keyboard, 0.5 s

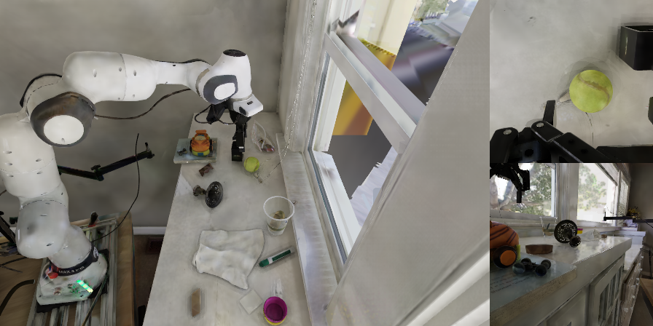R -7 615 812, 6 100 2, 9 -3 100, 84. Camera 753, 0 66 75, 100 0 0

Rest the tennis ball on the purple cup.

> d19 f15 s2 e3 j2 x1
